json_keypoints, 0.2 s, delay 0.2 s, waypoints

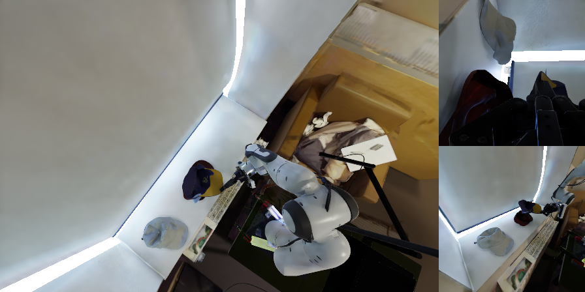R 435 -38 141, 35 93 -8, 9 5 99, 1. Camera 465 -61 1112, 13 -20 -97, -84 -54 0
{"arm": {"points": [392.5, -149.9, 150.0, 433.8, -38.4, 130.5, 435.7, -37.5, 151.1]}}

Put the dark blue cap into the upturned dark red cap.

{"arm": {"points": [394.8, -149.5, 148.2, 435.2, -38.5, 125.0, 437.2, -36.9, 145.0]}}
